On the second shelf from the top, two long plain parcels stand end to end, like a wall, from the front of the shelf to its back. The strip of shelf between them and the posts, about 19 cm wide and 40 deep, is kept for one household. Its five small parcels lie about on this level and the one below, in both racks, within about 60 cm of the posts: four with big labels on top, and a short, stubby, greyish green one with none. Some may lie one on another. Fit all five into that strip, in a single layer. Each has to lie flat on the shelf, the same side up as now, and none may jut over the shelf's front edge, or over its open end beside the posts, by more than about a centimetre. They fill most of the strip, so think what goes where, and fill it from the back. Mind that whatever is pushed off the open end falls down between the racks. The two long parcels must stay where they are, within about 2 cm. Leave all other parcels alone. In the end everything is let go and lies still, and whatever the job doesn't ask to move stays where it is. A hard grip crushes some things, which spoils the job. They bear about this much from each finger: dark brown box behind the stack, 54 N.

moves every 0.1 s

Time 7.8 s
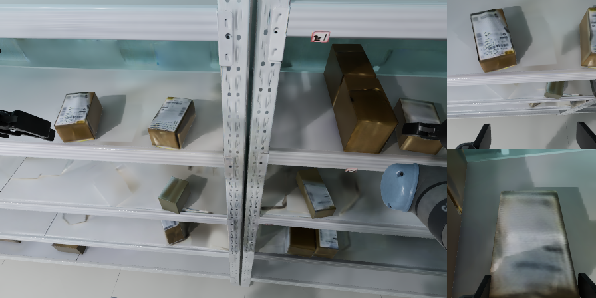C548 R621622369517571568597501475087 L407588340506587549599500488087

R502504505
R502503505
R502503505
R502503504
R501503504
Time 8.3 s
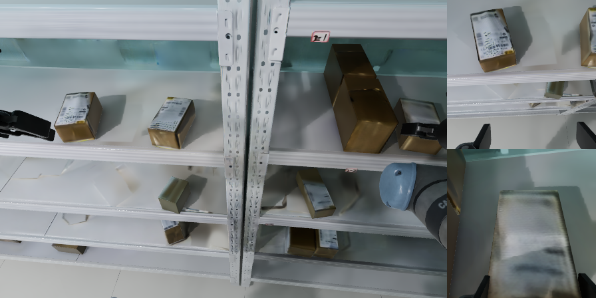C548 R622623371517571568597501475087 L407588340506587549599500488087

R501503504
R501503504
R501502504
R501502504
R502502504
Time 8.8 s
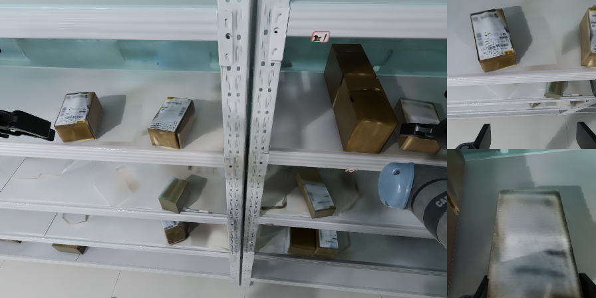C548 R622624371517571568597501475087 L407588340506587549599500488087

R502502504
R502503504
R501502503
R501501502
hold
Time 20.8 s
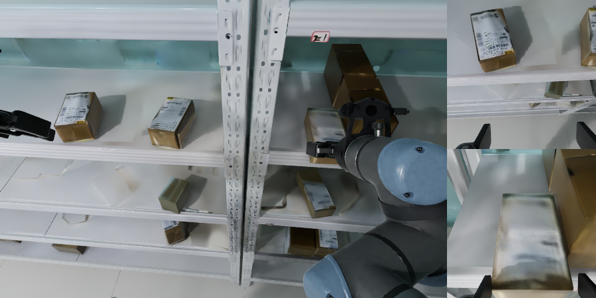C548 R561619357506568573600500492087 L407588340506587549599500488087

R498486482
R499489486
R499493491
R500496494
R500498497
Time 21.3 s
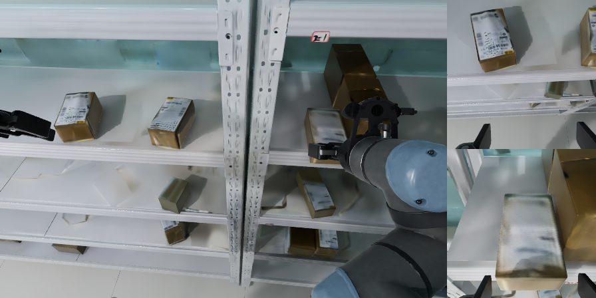C548 R560616353506568573600500492087 L407588340506587549599500488087

hold
hold
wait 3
R502508497500499500500
R507527488500496500500
R513551474499493500500
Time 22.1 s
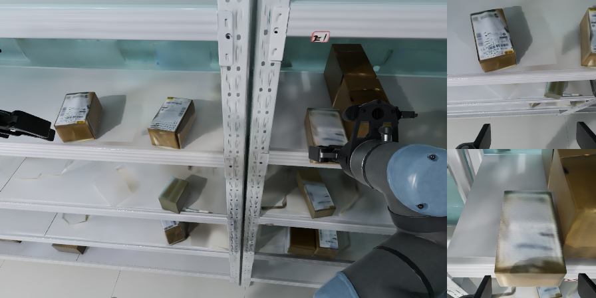C548 R561618352505568573600500493087 L407588340506587549599500488087

R521574458499490500500
R525586445499488500500
R526585440500487500500
R522569446500489500500
R515546461500492500500
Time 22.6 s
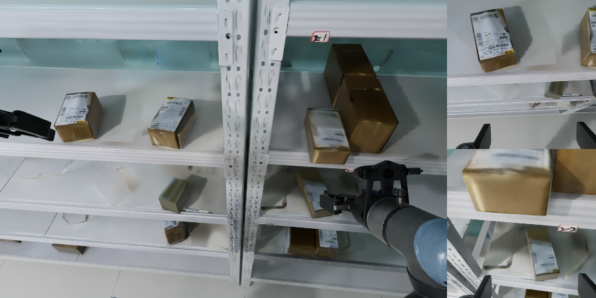C548 R567641337497569573600500504087 L407588340506587549599500488087

R509527476500495500500
R505513487
R503506494
R502502497
R501501499
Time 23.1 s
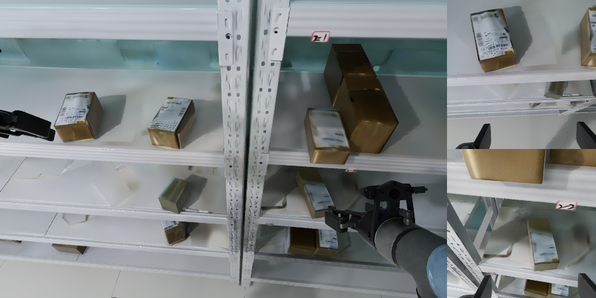C548 R569646333495569573600500507087 L407588340506587549599500488087

hold
hold
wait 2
R499501502
R499503507
R498506514
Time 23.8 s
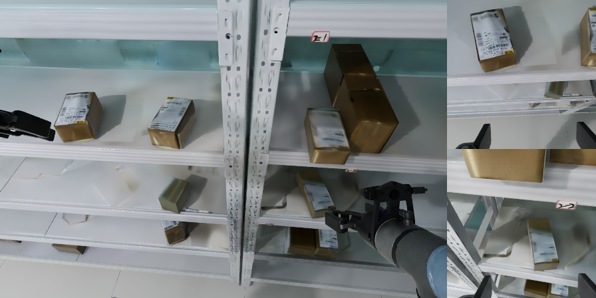C548 R569647333494569573600500507087 L407588340506587549599500488087

R498511522499499499500
R498518531
R499526539499498499500
R502536545
R505546549499497500500
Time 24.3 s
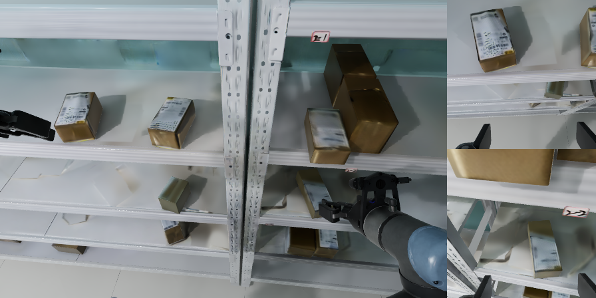C548 R569653342494569572600499509087 L407588340506587549599500488087

R509557550498497500500
R513567549498497500500
R517576545498497500500
R521582539
R523586532499497500500
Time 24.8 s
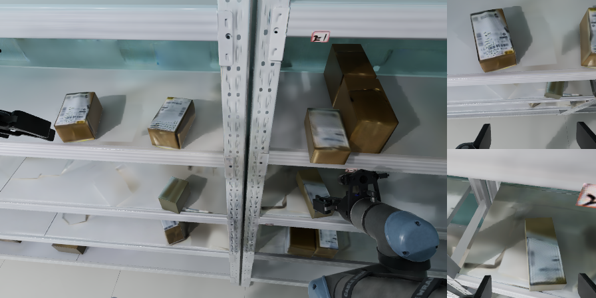C548 R573673357492571570599500512087 L407588340506587549599500488087

R524585524
R524581516
R522573509500498501500
R519561504
R514546501
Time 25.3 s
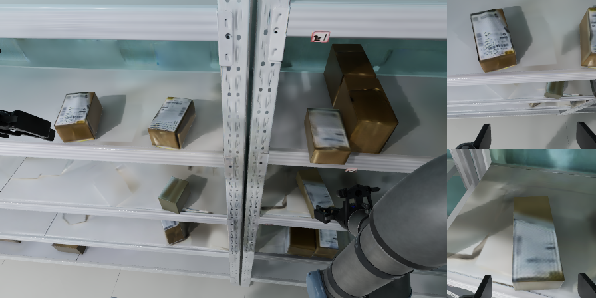C548 R580696361490571570599500514087 L407588340506587549599500488087

R509530500
R505517499
R503509500
R501504500
hold
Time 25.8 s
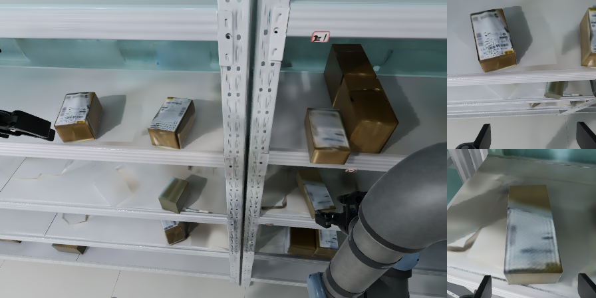C548 R581702361490571570599500514087 L407588340506587549599500488087

hold
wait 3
R500504505
R500508509
R499512513
R499515515
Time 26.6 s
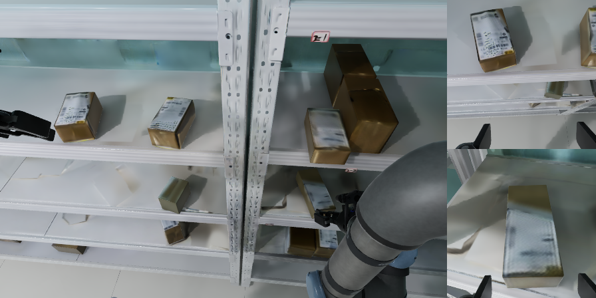C548 R581703363490571570599500514087 L407588340506587549599500488087

R499514514
R499514514
R499514513
R499514513
R498513512
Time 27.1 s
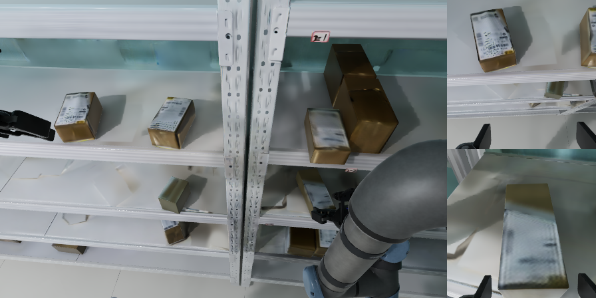C548 R581707367490571570599500514087 L407588340506587549599500488087

R498512511
R498511510
R498510509
R498509508
R498508507
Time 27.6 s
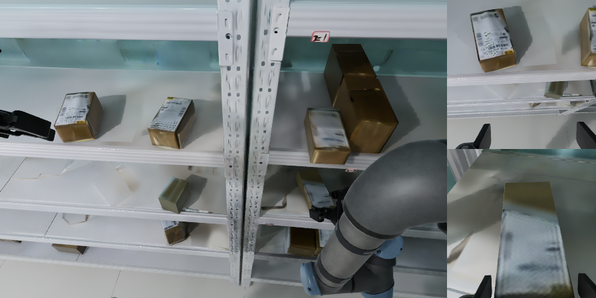C548 R581711371490571570599500515087 L407588340506587549599500488087

R499507506
R499506505
R499506505
R499505505
R499505504
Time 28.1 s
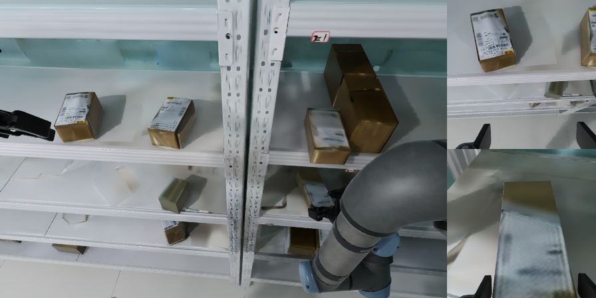C548 R580712372490571570599500515087 L407588340506587549599500488087

R499505504
R499505504
R499504503
R499504503
R499504503
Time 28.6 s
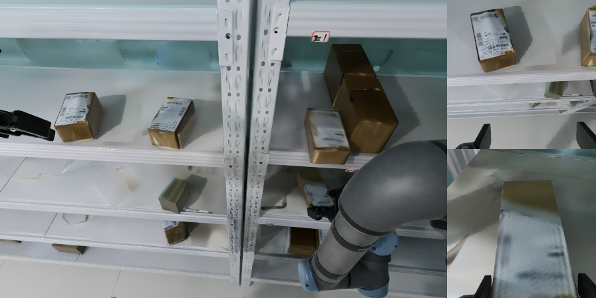C548 R580713373490571570599500515087 L407588340506587549599500488087

R499503503
R499503503
R499503503
R499504502
R499504502
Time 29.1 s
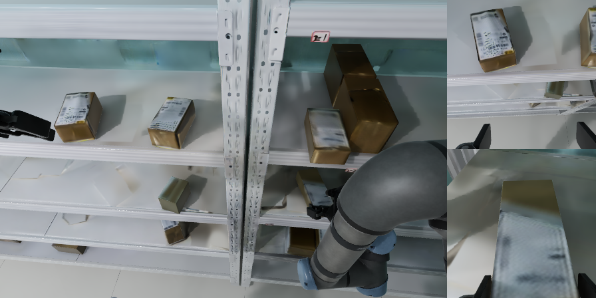C548 R580714374490571570599500515087 L407588340506587549599500488087

R499504502
R499503502
R499502502
R499501501
hold
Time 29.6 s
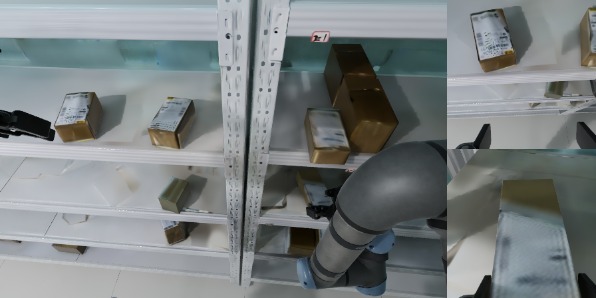C548 R580715375490571570599500515087 L407588340506587549599500488087

hold
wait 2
R500500500500499500460
R500500500500499500460
R500500500500499500460
hold
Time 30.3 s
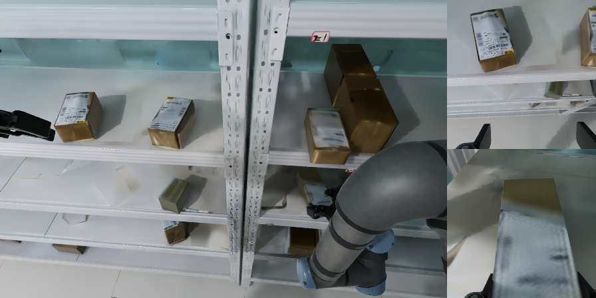C548 R580715375489571570599501515075 L407588340506587549599500488087

R501500500500500499460
R501498498500500499460
R501498498500500499460
R501498498500500499460
R500498499
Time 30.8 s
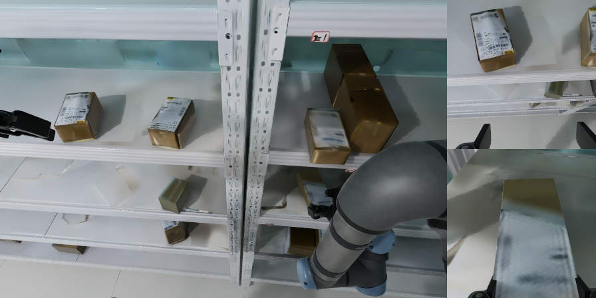C548 R580715375489571570599500515072 L407588340506587549599500488087

hold
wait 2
R500493498
R501488495
R501484493
R502481491
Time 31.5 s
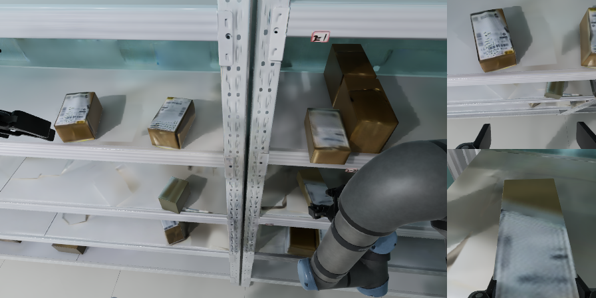C548 R580712374490571570599500515072 L407588340506587549599500488087

R502481491
R502485493
R501490495
R501495497
R501498498
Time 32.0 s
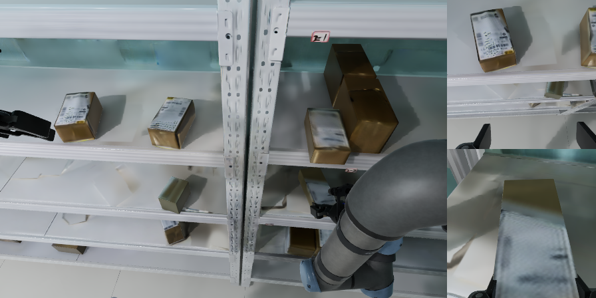C548 R580708372490571570599500515072 L407588340506587549599500488087

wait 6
R499497499500499500490
R497488494500496500490
R495474486499492500490
R492458474498487500490
R488444461498483499490
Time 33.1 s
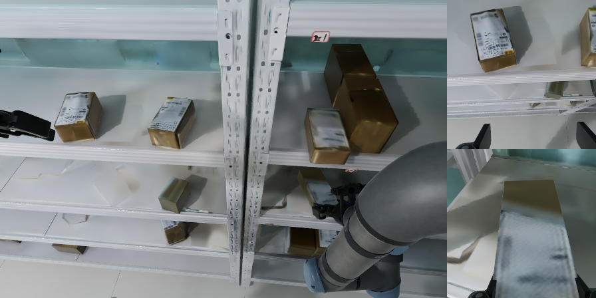C548 R579703368486572568598500521072 L407588340506587549599500488087

R485433446498479499490
R482426432499475500490
R478423418500473500490
R476425408501472501490
R473431401502472502490
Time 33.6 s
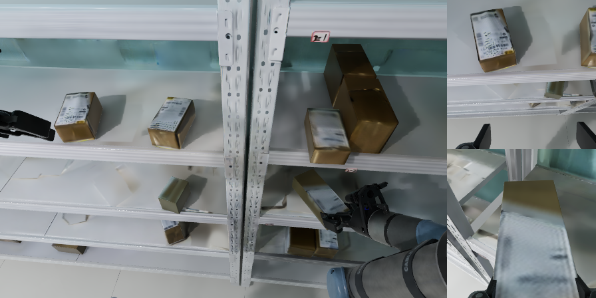C548 R574681348469572562589500545072 L407588340506587549599500488087

R472440398503473503490
R472450401504475503490
R474460410504478503490
R477470424504482503490
R483480444504487502490
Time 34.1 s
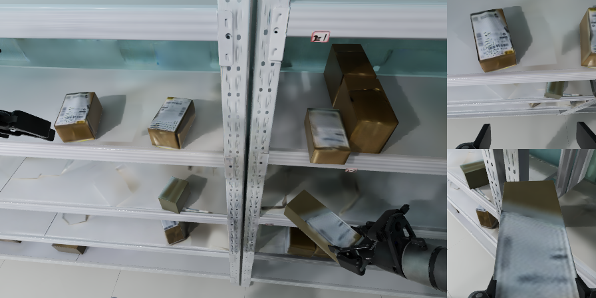C548 R566665320452569555576500566072 L407588340506587549599500488087

R488488463502492502490
R493494479502495501490
R496497489
R498499495
R499500497
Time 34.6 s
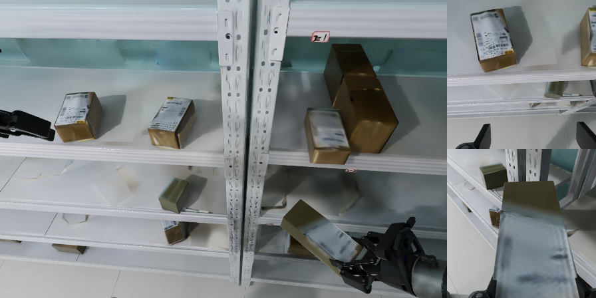C548 R563663313448567553572500570072 L407588340506587549599500488087

hold
hold
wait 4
R500500501499501500490
R499501502497502500490
R497501504495503499490
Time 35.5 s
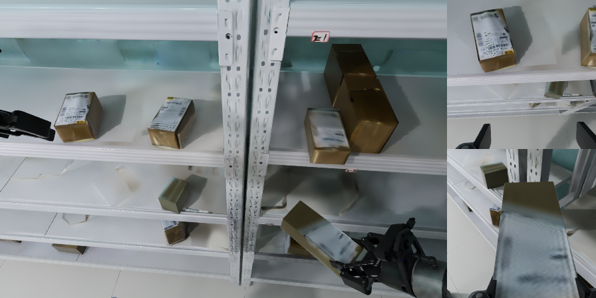C548 R563663313449568553572500570072 L407588340506587549599500488087

R493501507492505499490
R490501509489507498490
R488500510486510497490
R486498510484513496490
R484496509483515495490
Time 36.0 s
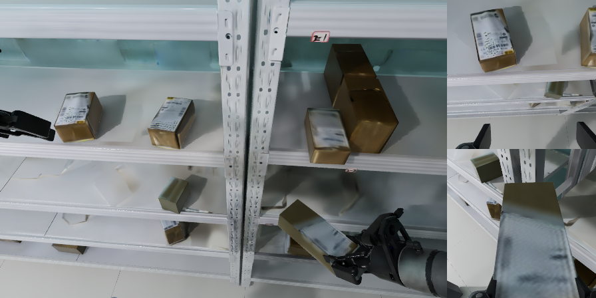C548 R560664315455575548577507563072 L407588340506587549599500488087

R483492508484517494490
R482488507485519493490
R482482505486521491490
R483477503489523490490
R485471500492524490490
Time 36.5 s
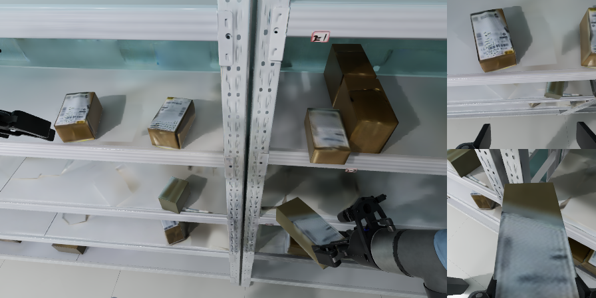C548 R555660317470586542589509545072 L407588340506587549599500488087

R488465498495525489490
R491459497499525490490
R494454496503525491490
R497449496507524492490
R500446496510523494490
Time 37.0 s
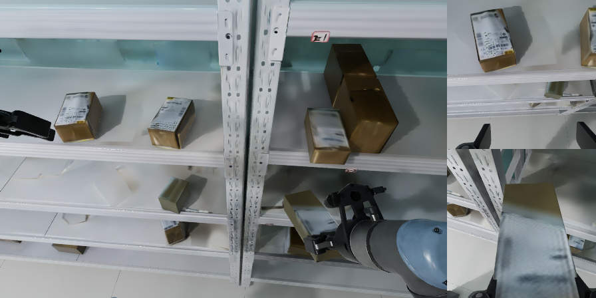C548 R553649316491588546598499520072 L407588340506587549599500488087

R502443497513521495490
R504443498515519498490
R506443499517517499490
R507445500517515501490
R507449501517513503490
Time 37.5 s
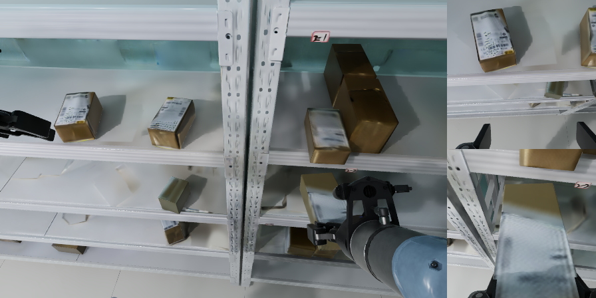C548 R554632315505580559600494500072 L407588340506587549599500488087

R506454502516511504490
R506460503514508504490
R504468503512506504490
R503476502509504503490
R502485502506503502490
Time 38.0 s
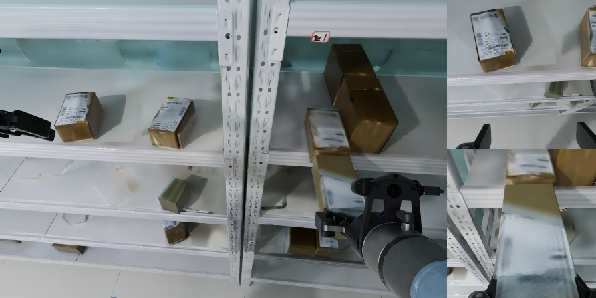C548 R556621316508572569600498491072 L407588340506587549599500488087

R501491501504502502490
R500495501
R500497500
R500498500
hold
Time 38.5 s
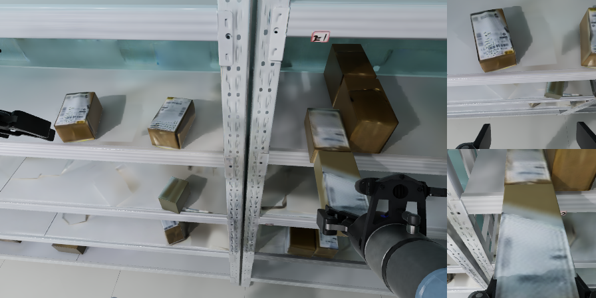C548 R556620316508570571599500490072 L407588340506587549599500488087

hold
hold
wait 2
R500501506502500499490
R501501512505500499490
R502502517505500499490
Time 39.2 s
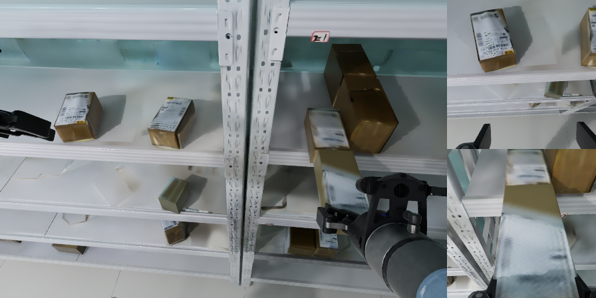C548 R556619317507569572599501489072 L407588340506587549599500488087

R502502521504500499490
R503502523
R503502524
R503503524
R503503525
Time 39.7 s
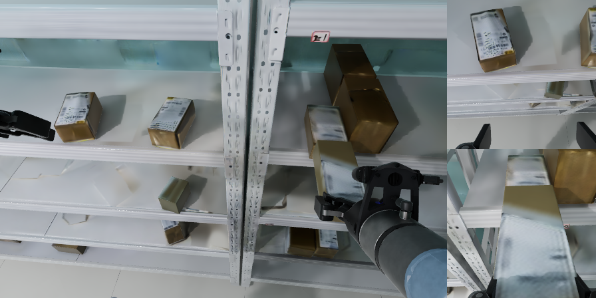C548 R556619324508566574599501489072 L407588340506587549599500488087

R503503525
R503503524
R503503524
R503503524
R503502524
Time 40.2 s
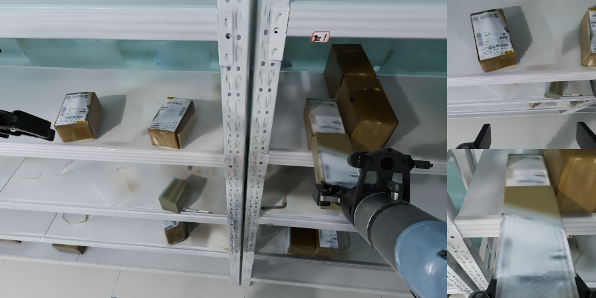C548 R557620331508566574599500489072 L407588340506587549599500488087

R503503524
R503503524
R503503525
R503503525
R502503519
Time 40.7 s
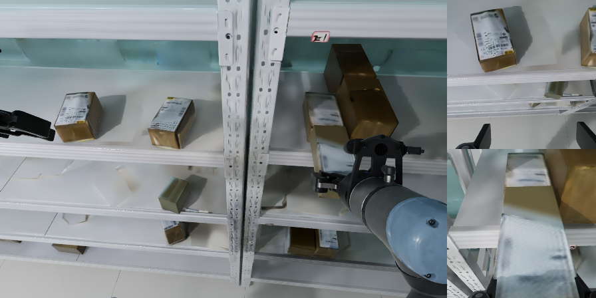C548 R558620338508566574599500489072 L407588340506587549599500488087

R502503519
R502503520
R502503522
R503503523
R503503524
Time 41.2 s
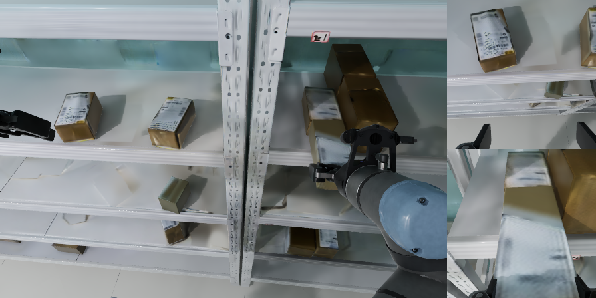C548 R559621345508566574599500489072 L407588340506587549599500488087

R503503524
R503503525
R502503519
R502503519
R502503520
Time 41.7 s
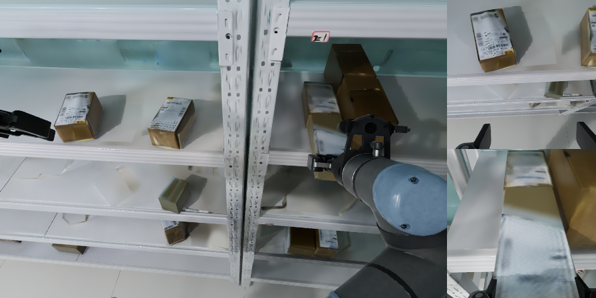C548 R559622351508566574599500489072 L407588340506587549599500488087

R503503521
R503503523
R503503524
R503503524
R503503525
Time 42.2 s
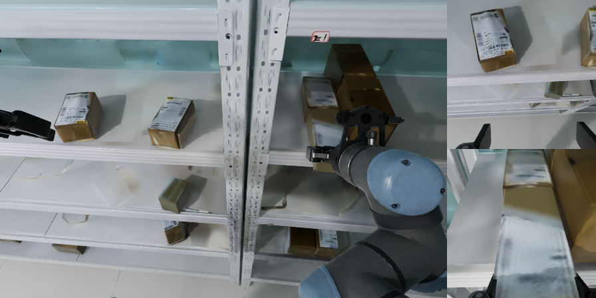C548 R560623358508566574599500489072 L407588340506587549599500488087

R502503519
R502504517
R502505516
R501505513
R501505510
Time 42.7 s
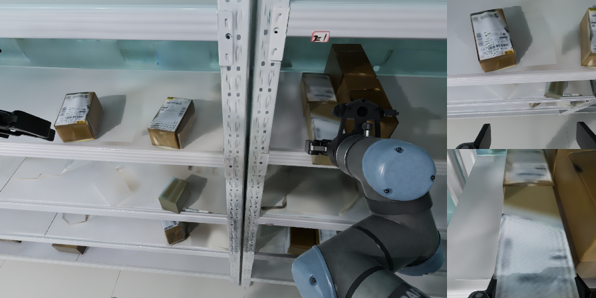C548 R561624363508566574599500489072 L407588340506587549599500488087

R501504507500499499514
R501504504500499499513
R501503502500499499513
R500502500500500500513
R500501499499500500513
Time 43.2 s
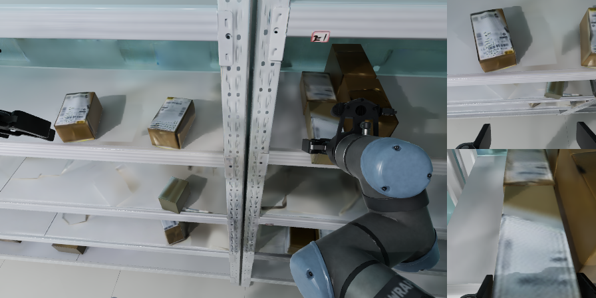C548 R561624365508566575599500490085 L407588340506587549599500488087

R500500498
R500501492
R499500486
R498500481
R498502478
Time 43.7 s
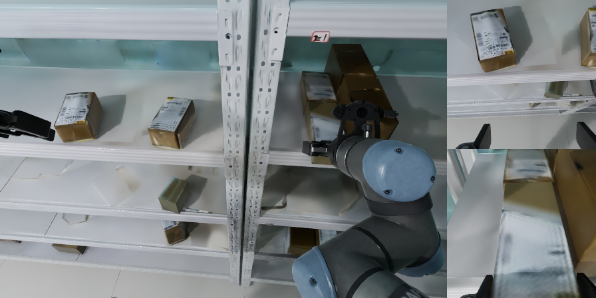C548 R560624362508567574599500490085 L407588340506587549599500488087

R498502476
R498502477
R498501477
R498501476
R498500476
